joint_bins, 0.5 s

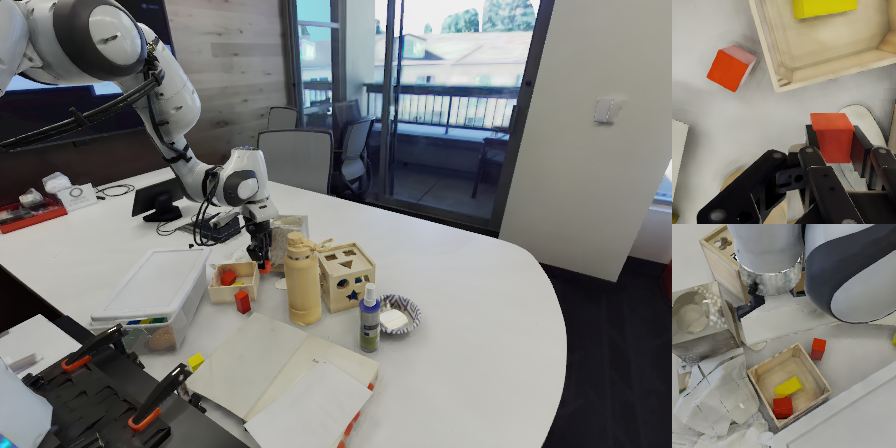R joints 11 48 -4 -105 3 152 74, 619 72 113, -2 -1 -100, 94 33 -2, 29. Camera 16 -546 658, 77 46 -45, 50 -86 -2

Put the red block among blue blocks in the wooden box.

158 124 119 136 110 103 134 0
